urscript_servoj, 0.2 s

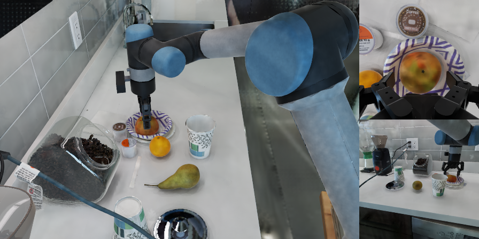R joints -215 -50 72 -112 -90 -60, 680 -314 59, 0 0 -100, 42 -91 -1, 85. Camera 357 480 666, 21 -79 -58, -97 -26 0
servoj([-3.7550, -0.8723, 1.2554, -1.9523, -1.5705, -1.0491])
rq_move(0)

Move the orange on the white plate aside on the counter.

servoj([-3.7556, -0.8631, 1.2690, -1.9719, -1.5705, -1.0485])
